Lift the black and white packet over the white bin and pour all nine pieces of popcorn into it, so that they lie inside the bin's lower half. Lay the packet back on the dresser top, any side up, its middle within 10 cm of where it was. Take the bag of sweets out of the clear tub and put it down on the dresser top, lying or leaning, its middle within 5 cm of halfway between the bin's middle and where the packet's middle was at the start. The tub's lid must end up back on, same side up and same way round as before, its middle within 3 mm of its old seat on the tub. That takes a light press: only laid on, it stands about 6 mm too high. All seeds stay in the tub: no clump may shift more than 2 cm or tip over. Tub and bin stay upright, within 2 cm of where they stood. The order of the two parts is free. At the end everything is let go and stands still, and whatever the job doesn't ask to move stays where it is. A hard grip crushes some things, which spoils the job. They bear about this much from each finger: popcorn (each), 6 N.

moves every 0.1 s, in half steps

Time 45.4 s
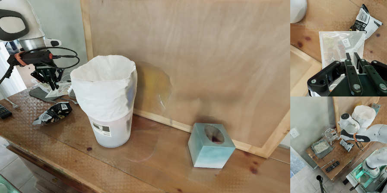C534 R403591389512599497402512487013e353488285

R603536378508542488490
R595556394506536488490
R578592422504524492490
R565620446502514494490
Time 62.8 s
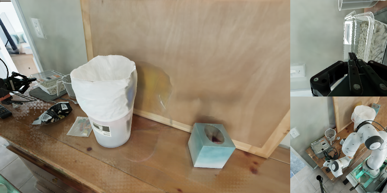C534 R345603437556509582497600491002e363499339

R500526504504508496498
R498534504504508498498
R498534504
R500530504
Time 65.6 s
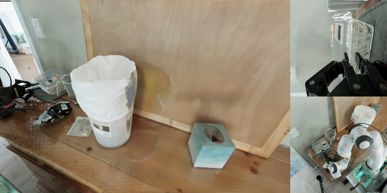C534 R345614438560507580498600493022e362508352

R498488500
R498490498
R488490484498500502500
R481492470496500504500
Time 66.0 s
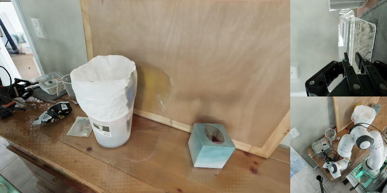C534 R344613438559507581498600493022e362507350

R477486457484500510507
R481480450474500517507
R487466452463500523520
R495450456457498523515
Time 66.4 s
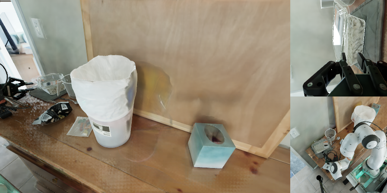C534 R338613433556526579485597479036e363500341

R503446462464498519512
R509448466470498513500
R511464470482500504500
R511478476492500498500
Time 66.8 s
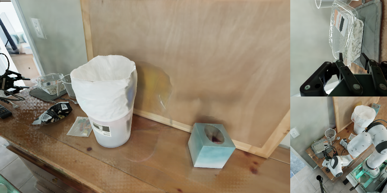C534 R338607431551542575476591465044e360491322

R508490482496502496500
R506500486496502496500
R506502490496504498500
R504500492
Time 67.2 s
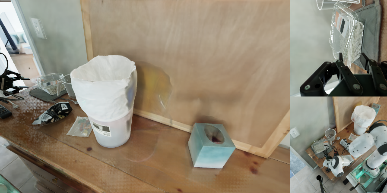C534 R339606429551542575477591464044e358490319

R502498496
hold
R500496500
R500496502
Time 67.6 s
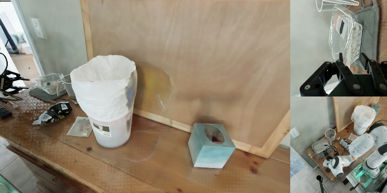C534 R339606428552543574477590464044e358490319

hold
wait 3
R502500504504512494494
R506504506510522490494
R502512508512532486490
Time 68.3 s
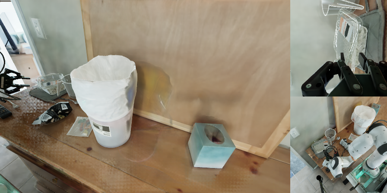C534 R341604429557538573479592468038e358490320

R496530508514538488494
R496544512514542490485
R500554514514542490490
R504558516514540488493
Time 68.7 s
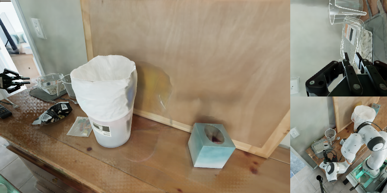C534 R341602429572526564483597480021e360497337

R508556516514536486500
R510552514516526484500
R514548514516518482500
R514540514514508484500
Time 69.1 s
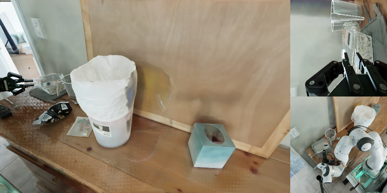C534 R344607431583515553489599489022e357508351

R512532518514502486500
R510524520512498492500
R510518520510498494500
R508512516508496496500
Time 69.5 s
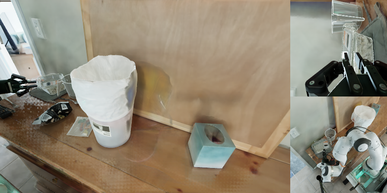C534 R347608433585512552492599491022e356512354

R506510514508496496500
R502506512508496496500
R500500510506496496500
R500500510506496496500
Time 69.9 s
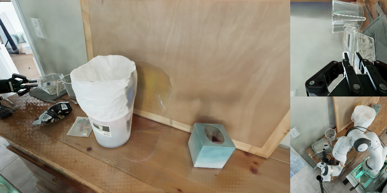C534 R347608434585511551492599492022e356512354

R500502508506494496500
R500502508506494496500
R500504506506494496500
R500504506506494496500
R500504506506494496500
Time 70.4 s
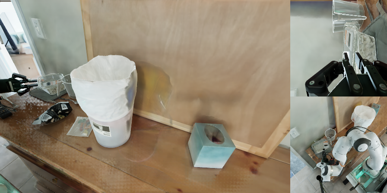C534 R347608434585511552492599492022e356512354

R500504504504496496500
R500506500
R498506498
R496506498
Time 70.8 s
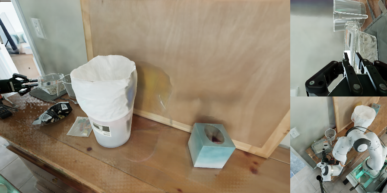C534 R347608435584509554494600494022e356512355

R496504498
R498504500
hold
hold
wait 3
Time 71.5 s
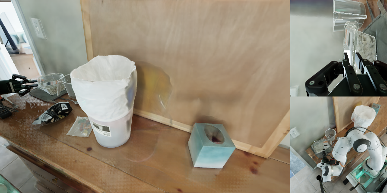C534 R347608434584508554494600494022e355512355

R500500502500500500478
R500500502500500500478
R500500502500500500481
R500500500500500500490
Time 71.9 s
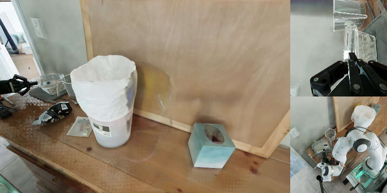C534 R347608434584508554494600494002e355512355

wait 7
R496490502
R490478502500498500498
R492474502500488502498
R494472502498478502498
R502474498496468502498
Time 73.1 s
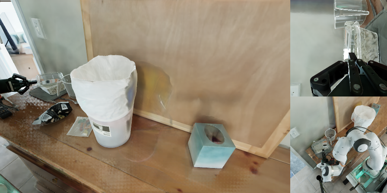C534 R345607436581508558494600495002e356511354

R510478492494462502498
R518478488494456500498
R520478484494454500498
R520480480496456500498
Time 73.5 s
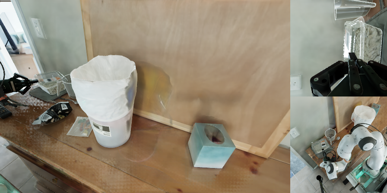C534 R346606437569510572494600492001e360504346

R519480476496460500498
R515482476498472500498
R509482478498482500498
R502486482498490500498
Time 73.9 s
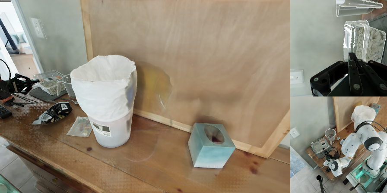C534 R349605436560510580496600491001e361499339

R498490486498492502498
R500492490498494502498
R500494490498494502498
R502492492
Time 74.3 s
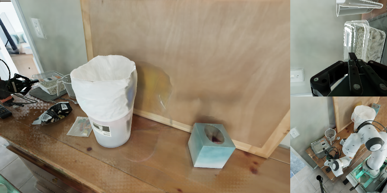C534 R348604435558511581496599490001e361497337

R502492494
R502494496
hold
hold
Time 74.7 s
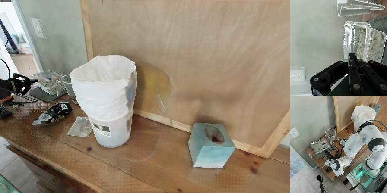C534 R349603434557510582496599490001e360496334

hold
R498504502
R498504502
R498504502
R500504502
R500504502
R500504502
R500504502
R500504502
R500504502
R500504502
R500502502
hold
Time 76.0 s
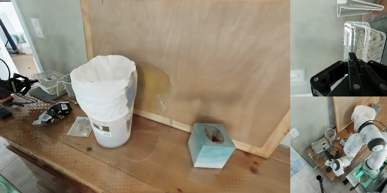C534 R349604434557511582496599490001e361496334

hold
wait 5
R500510498504500496498
R502520496508498494498
R502526496508498494498
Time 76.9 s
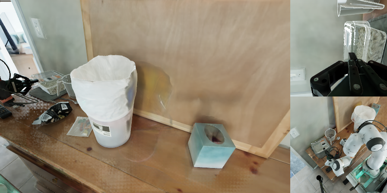C534 R349604435556509582497600491001e361497336

R502530494506498496498
R500528494
R500520494
R498516496
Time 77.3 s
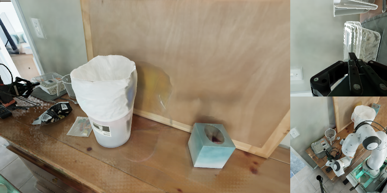C534 R349608434556508583497600493001e362500341

R500518496
R500524498
R500526498
R500522498
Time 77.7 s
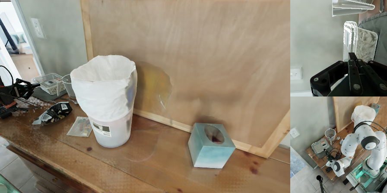C534 R349610434556507583498600493002e362502343

R500518498
R498514498
R498512498
R498512496
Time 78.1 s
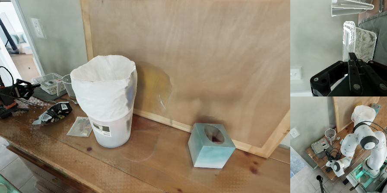C534 R349611434556506583498600494002e362502345

R498512496
R498510496
R500510498
R500506498
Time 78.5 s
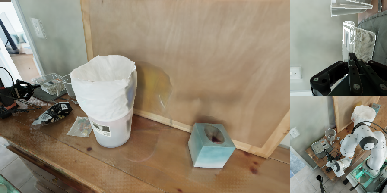C534 R349612434556506583499600494002e361503345

R500506498
R500506498
R502506498
R502506498498502500520
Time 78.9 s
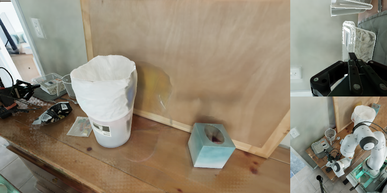C534 R349612434556506583499600494002e361503345

R502506498498502500520
R502504498498502500518
R502496500500502500509
R502488502
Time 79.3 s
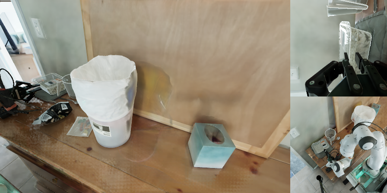C534 R349614434556507583498600493022e361504347

R502486500
R502488500
R502488498
R502490498
R502490498
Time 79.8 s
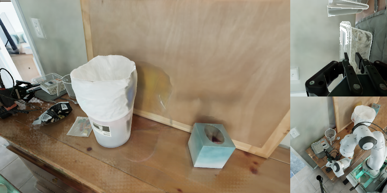C534 R349614434556507582498600493022e361504347

R502490498
R500490498
R490490484498498500500
R481492472496498502500
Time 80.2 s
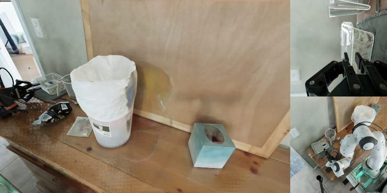C534 R349612434557507582497600494022e361503345

R473488463484498510507
R471482461474498517507
R475468467463498523520
R485454474457498525515
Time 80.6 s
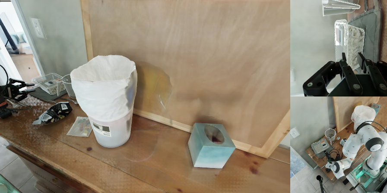C534 R343612429556525579486597480036e359497335

R494450480461498521512
R502454482470496517500
R506470484482496510500
R508486486490496502500
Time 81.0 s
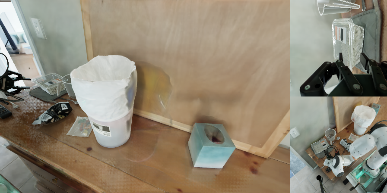C534 R342605428553541575476591467044e356490317

R508502488492498498500
R508510490492498498500
R506512494494498500500
R506510498494498500500
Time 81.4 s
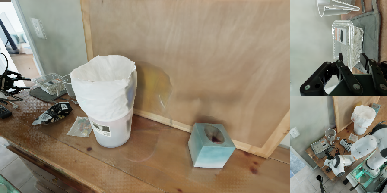C534 R342605427553542574477591465044e356489314

R506506498
hold
hold
hold
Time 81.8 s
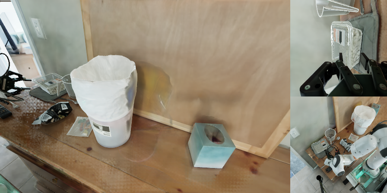C534 R343606426553543573477590463044e356489314

hold
hold
hold
hold
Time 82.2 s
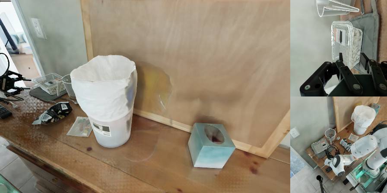C534 R343606426552543574477590464044e356489314

hold
hold
hold
hold
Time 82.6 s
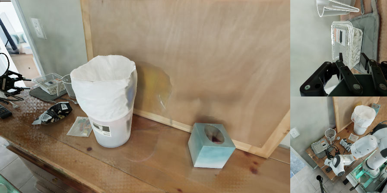C534 R343606426552543574477590464044e356489314

hold
hold
hold
hold
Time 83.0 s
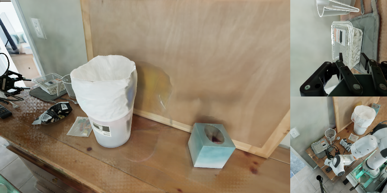C534 R343606426552543574477590464044e356489314

hold
hold
hold
hold
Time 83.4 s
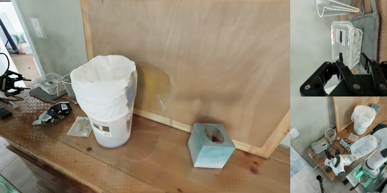C534 R343606426552543574477590464044e356489314

done
